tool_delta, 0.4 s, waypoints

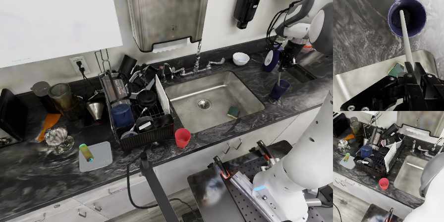R 620 600 770, 5 100 0, 5 0 -100, 9. Camera 810, 0 78 63, 100 0 0

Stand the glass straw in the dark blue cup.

R499502497501499500491
